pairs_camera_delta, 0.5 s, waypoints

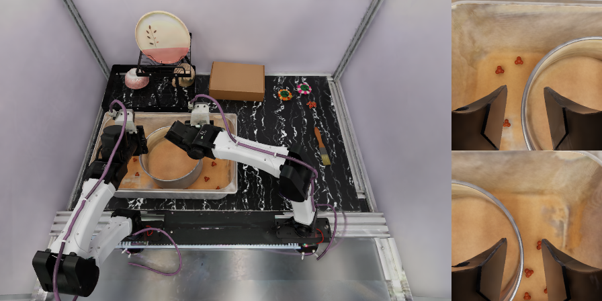R -86 -42 886, -2 -39 92, 100 -2 1, 41. L -314 -37 883, -3 -52 85, 100 -3 1, 44. Camera 937, 0 -48 -88

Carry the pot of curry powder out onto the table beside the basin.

R: position x=-7 y=+38 z=+53 rotation rx=+0.1 ry=+0.3 rz=-0.6 grip=+1 | L: position x=-3 y=+27 z=+48 rotation rx=-0.6 ry=-0.1 rz=+0.7
